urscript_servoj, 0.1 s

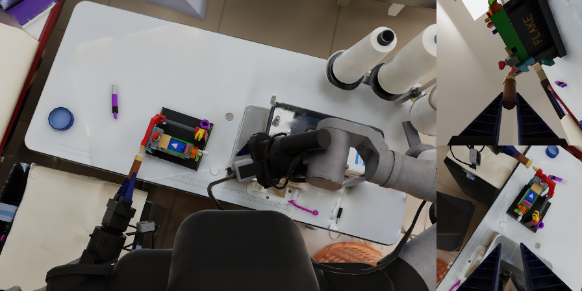R joints -53 -70 52 -133 -82 57 -128, 275 -56 240, 2 58 -81, 94 27 22, 31. L joints 12 50 -58 -84 52 -67 -129, 251 234 125, 93 -37 -2, 17 49 -86, 22. Camera 145 -1 1159, 18 0 -98, 0 -100 0
servoj([-0.9330, -1.2286, 0.9025, -2.3288, -1.4244, 1.0000, -2.2336]) # right
rq_move(178) # right
servoj([0.2113, 0.8684, -1.0167, -1.4699, 0.9019, -1.1751, -2.2434]) # left
rq_move(201) # left

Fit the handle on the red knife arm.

rq_move(177) # right
servoj([0.2175, 0.8618, -1.0091, -1.4765, 0.9143, -1.1688, -2.2575]) # left
rq_move(255) # left
